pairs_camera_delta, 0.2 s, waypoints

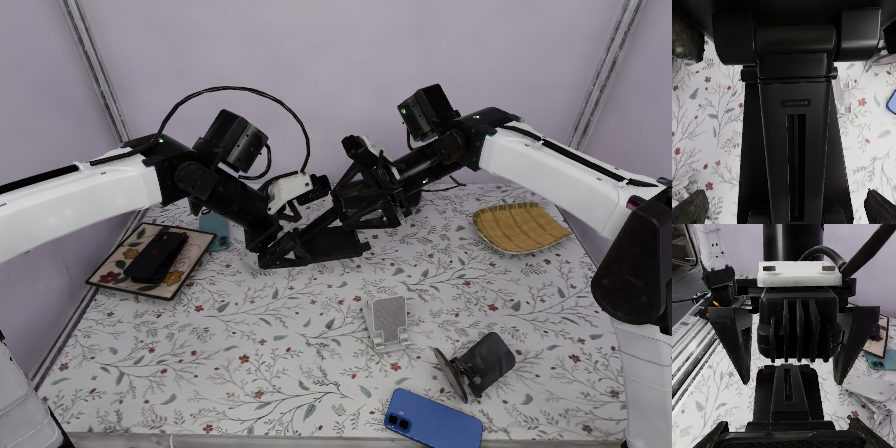R 14 -27 622, -88 45 13, -26 -70 67, 69. L -61 22 651, 63 42 65, 22 70 -67, 94. Camera 668, -1 -76 -65

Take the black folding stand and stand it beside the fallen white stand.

R: position x=+0 y=+0 z=+0 rotation rx=+0.2 ry=+0.3 rz=-0.1 grip=-41 | L: position x=+0 y=+7 z=+7 rotation rx=-1.2 ry=-2.7 rz=-0.3 grip=+1
